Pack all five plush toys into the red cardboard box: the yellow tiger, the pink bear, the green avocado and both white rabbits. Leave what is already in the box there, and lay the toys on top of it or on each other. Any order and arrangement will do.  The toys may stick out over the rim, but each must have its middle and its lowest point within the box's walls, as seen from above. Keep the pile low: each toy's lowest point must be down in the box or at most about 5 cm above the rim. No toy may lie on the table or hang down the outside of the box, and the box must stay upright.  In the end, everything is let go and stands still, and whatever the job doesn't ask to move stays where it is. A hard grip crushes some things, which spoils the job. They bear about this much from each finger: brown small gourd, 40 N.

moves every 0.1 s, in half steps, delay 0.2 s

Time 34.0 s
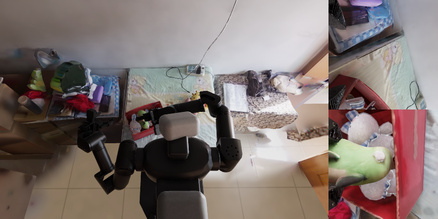C562 R458806398447579533419466452058e573724372 L405786395529558576592504461093e432776284

R500500500501500498522
R500500500500500500522
R500498500500498500519
R500500500500500500509
hold
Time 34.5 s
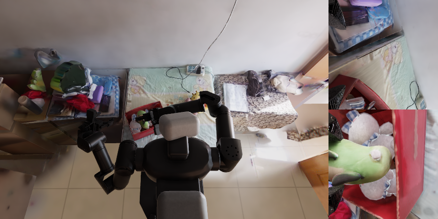C562 R458806397448579533419466452071e573724372 L405786395529558576592504461093e432776284

hold
hold
hold
R509492495e513500500
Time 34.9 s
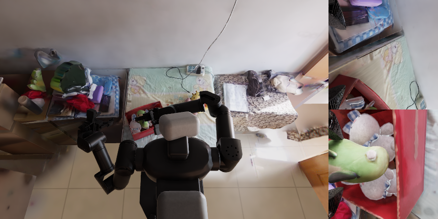C562 R458806398448579533419466452079e573724372 L405786395529558576592504461093e432776284

R531470481494500501500e543504499
R555440471492500501500e576506493
R574414470e598508485
R581404474500498503500e604508477
R575414482506498502500e591504474
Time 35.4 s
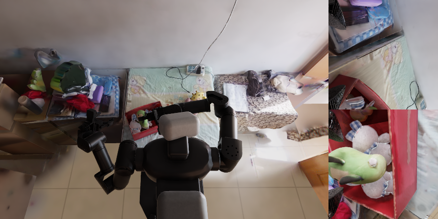C562 R467798394449580531419466453079e584725371 L405786395529558576592504461093e432776284

R552442491506500502500e558502480
R519474493e523500491
R503494497
hold
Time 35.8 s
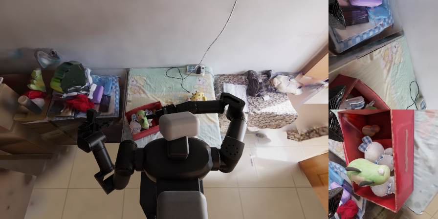C562 R480784391448579532419466452079e599726367 L405786395529558576592504461093e432776284

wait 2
R500500503503498500500e501500498
R504504517508494499500e507500498
R512510536516488500500e512500495
R527518556521486497500e520500491
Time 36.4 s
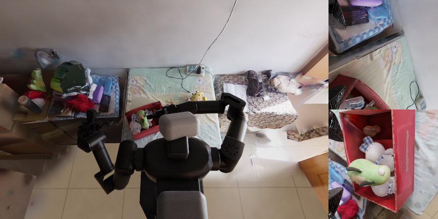C562 R481784391447578533420467450079e600726367 L405786395529558576592504461093e432776284

R546532567526482490500e525500489
R565544572527478483500e529498487
R590560577525478476500e531498484
R614572579520480470500e532498483
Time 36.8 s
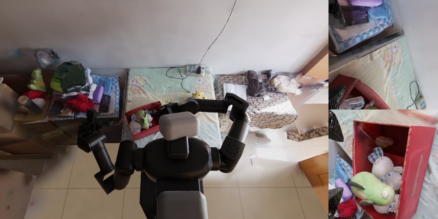C562 R487789402446575538427481434079e604726365 L405786395529558576592504461093e432776284

R645582576515484463500e532498483
R667582571510488456500e532498483
R685580562504492454500e530498483
R687566553500498456500e527498483
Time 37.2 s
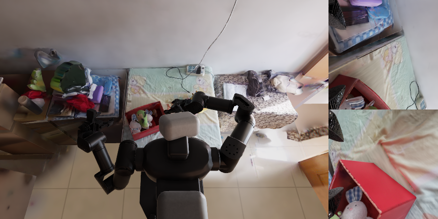C562 R513804417458581542437508422079e611725362 L405786395529558576592504461093e432776284

R681552541498504459500e523498485
R657538526494506466500e519498487
R624524517495506475500e513498490
R575512510497504485500e508498494
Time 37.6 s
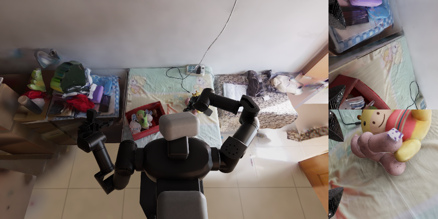C562 R550817427485590541444526421079e616725359 L405786395529558576592504461093e432776284

R527506502e503500497
R506502499
hold
hold
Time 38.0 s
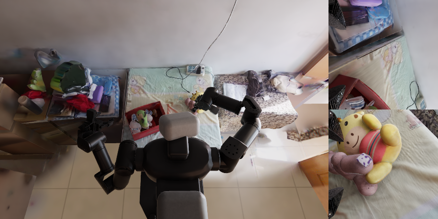C562 R563819429494592539445530422079e618724358 L405786395529558576592504461093e432776284

hold
R501512506500500500491
R501522511500502500491
R499524507499502502492
R499526507
R500528510
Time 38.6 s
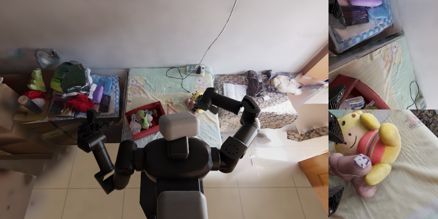C562 R564822430494592539445530422073e617726358 L405786395529558576592504461093e432776284

R496530507
R496518505
R497512503
R498510506
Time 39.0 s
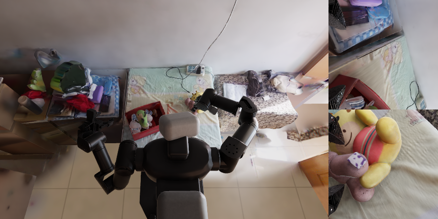C562 R564827432494592539444529422071e615727359 L405786395529558576592504461093e432776284

R499508502500500500460
R498504499500500500460
R497502500500500500460
R497502500500500500460
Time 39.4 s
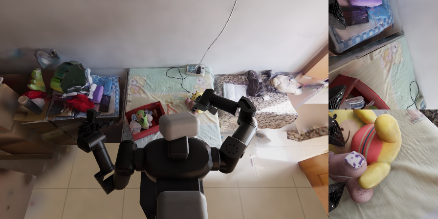C562 R564828433494592539444529422054e614728359 L405786395529558576592504461093e432776284

R498500499500500500466
R498500499500500500467
R498500499500500500467
R500502500500500500468
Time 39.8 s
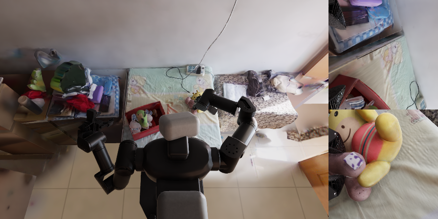C562 R563828433494592539444530422033e614728359 L405786395529558576592504461093e432776284

R494492498
R487482497
R481474497
R479470503
R481470505
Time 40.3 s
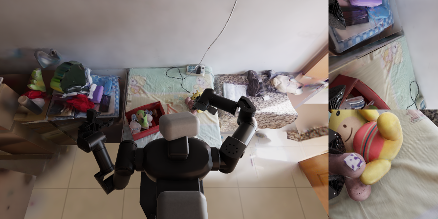C562 R562827432495592539444529422032e613728359 L405786395529558576592504461093e432776284

R480470502
R480470502
R485474503
R492484504
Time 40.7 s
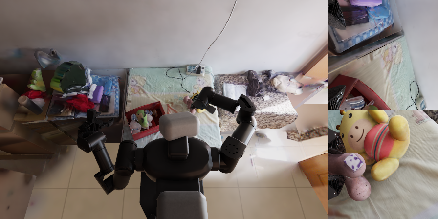C562 R559822431495592539444529422032e612726360 L405786395529558576592504461093e432776284

R497492503
R499496502
R497496503
R497496503
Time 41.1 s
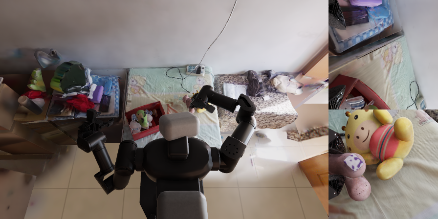C562 R557820432495592539444529422032e612726361 L405786395529558576592504461093e432776284

R500496503
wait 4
R493498502e499500502
R472492505502502507490e496502502
R441482511506506518490e496506502
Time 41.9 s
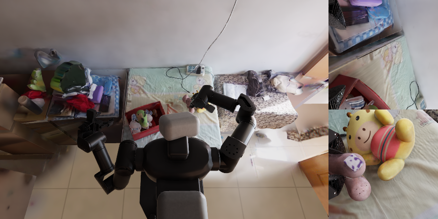C562 R557819432495592539444530422032e612726361 L405786395529558576592504461093e432776284

R418474515510510526490e493510502
R399462515510514532490e487512503
R389448517509520536490e483516504
R388436522507526539490e481518505
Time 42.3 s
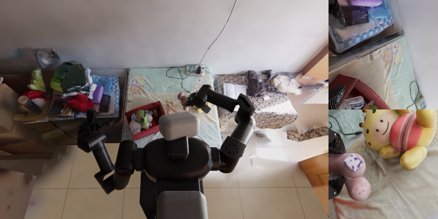C562 R544814435484588544436525428032e610727362 L405786395529558576592504461093e432776284

R396428523504534542490e479518503
R411422523500542541490e479520503
R431424518491548539490e477522502
R449430512484552538490e477522502
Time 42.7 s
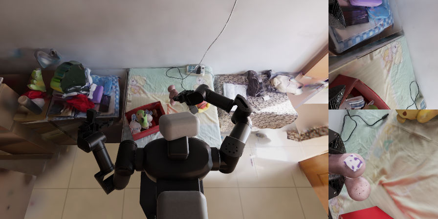C562 R522800439471579554416507446032e607730362 L405786395529558576592504461093e432776284

R469444503476554535490e480522499
R485460487467552530490e480524499
R495472472458550525490e480524499
R500484459454546521490e480522499
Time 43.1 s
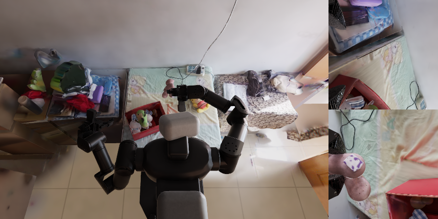C562 R514786441472580554404478483031e603734363 L405786395529558576592504461093e432776284

R502492444450538516490e481520497
R502496434449530512490e481520497
R499494432450526510490e484518497
R501496433455520507490e487516497
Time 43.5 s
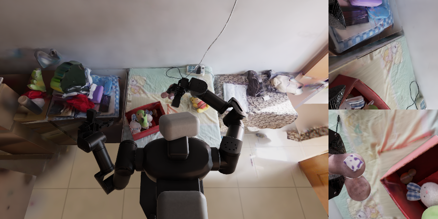C562 R515783431475592532409467524031e599738362 L405786395529558576592504461093e432776284

R500494440464512506490e490512497
R497494453472508505490e493510496
R497496472483504502490e493506499
R496500489494500501490e496502499
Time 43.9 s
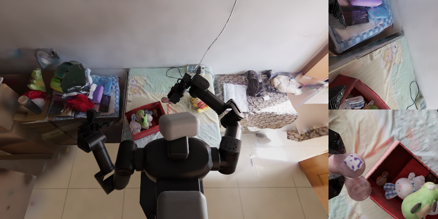C562 R515782418473596506415473545031e597741362 L405786395529558576592504461093e432776284

hold
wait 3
R491502495497502503490e500500500
R468504489494504511490e496500502
R438506480488508518490e493498502
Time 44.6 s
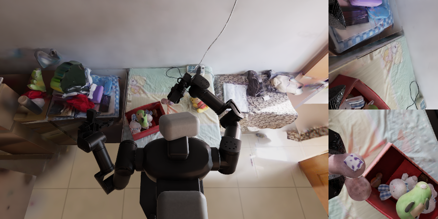C562 R515781415472596502415475547031e596742362 L405786395529558576592504461093e432776284

R415508474482514524490e491496505
R405512471481520526490e488496505
R405520471480526525490e488496505
R409532472477530522490e486496507
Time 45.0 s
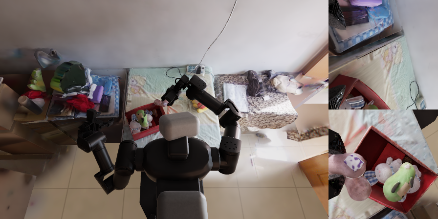C562 R503782412460591496423468555031e595741362 L405786395529558576592504461093e432776284

R425546477477534515490e485494508
R446562484479536506490e485494508
R466574485483536499490e486494507
R490582487486536491490e488496505
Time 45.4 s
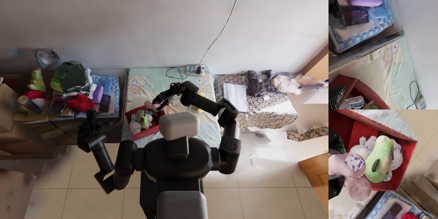C562 R483790407442581494448469579031e592741364 L405786395529558576592504461093e432776284

R509580486489532488490e491496505
R517572488493526486490e492496504
R522556492496518486490e492496504
R514532493499508492490e496498502
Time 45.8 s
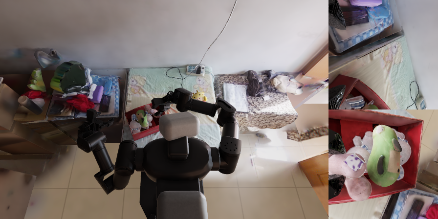C562 R482806406446584501470479593031e590740365 L405786395529558576592504461093e432776284

R505510497e499498502
hold
hold
hold
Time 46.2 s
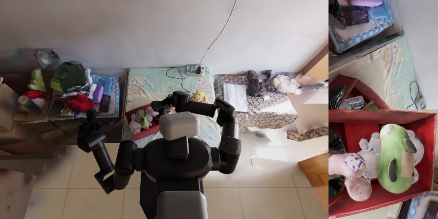C562 R484812404450587503474482595031e589739365 L405786395529558576592504461093e432776284

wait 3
R500500500500500500540
R500500500500500500540
R500500500500500500540
R500500500500500500539
R500488500500500500525
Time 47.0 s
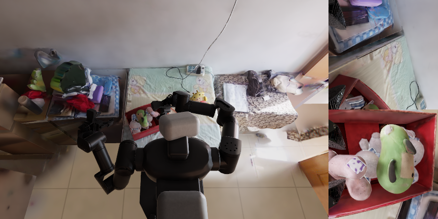C562 R484812405450587503474482595060e589739365 L405786395529558576592504461093e432776284

R500476500500500500515
R499470502500500500506
R499470502
R500468500
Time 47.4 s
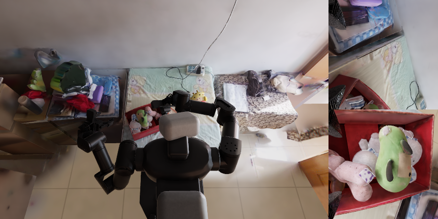C562 R484809405451587503475482595092e589738366 L405786395529558576592504461093e432776284

R500480500
R499480502
R498476499
R497468500
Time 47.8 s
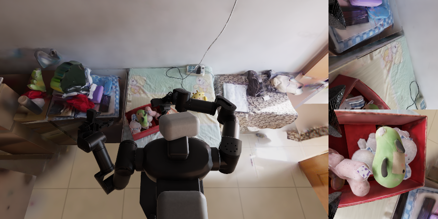C562 R484805405451587504475482595092e590736367 L405786395529558576592504461093e432776284

R500476500
R500488500
hold
hold
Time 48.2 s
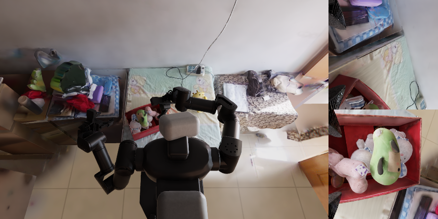C562 R484800405451587504475482595092e590734367 L405786395529558576592504461093e432776284

hold
R499498502e501500498
R499490507499496504500e507500498
R502478517504492508500e517500496
R513472529505490509500e524498494
R517466530507486511500e529498493
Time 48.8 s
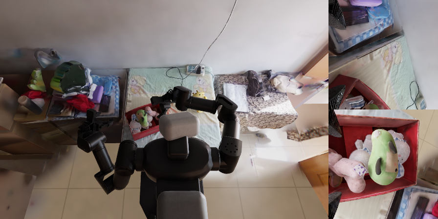C562 R484798405449586502472481594092e591734367 L405786395529558576592504461093e432776284

R528462536510484510500e533498491
R539460535511480506500e536498488
R554462535513478503500e539496488
R565466531514476501500e541494485
